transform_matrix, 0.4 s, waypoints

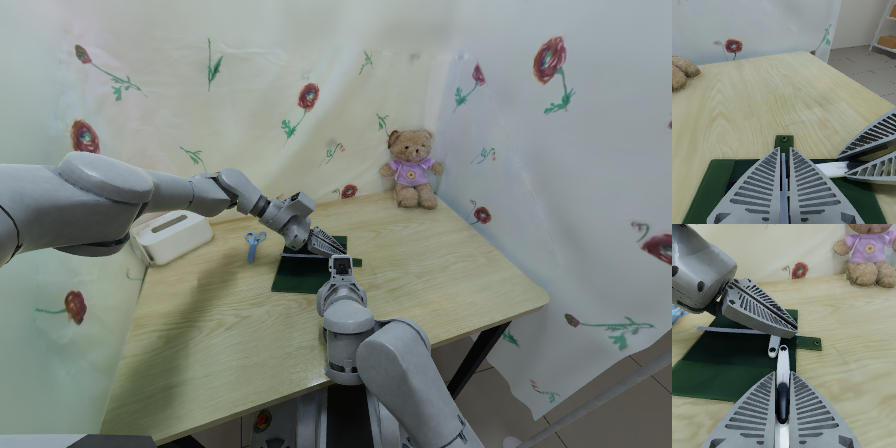R 335 14 22, 78 2 -62, 3 -100 0, 16. L 426 8 37, -6 -79 -61, -100 8 -1, 8. Base. Camera -112 24 578, 78 -1 -63, -1 -100 -1
right matrix: 0.621 0.031 0.783 0.335 0.019 -1.000 0.024 0.014 0.783 0.000 -0.622 0.022; gripper: 0.016
left matrix: -0.057 -0.996 -0.062 0.426 -0.609 0.084 -0.788 0.008 0.791 -0.007 -0.612 0.037; gripper: 0.008
base: 0.000 0.000 0.000

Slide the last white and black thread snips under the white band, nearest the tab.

right matrix: 0.619 -0.025 0.785 0.368 -0.009 -1.000 -0.025 0.014 0.786 0.008 -0.619 0.021; gripper: 0.000
left matrix: -0.056 -0.996 -0.064 0.426 -0.611 0.086 -0.787 0.009 0.789 -0.005 -0.614 0.036; gripper: 0.000
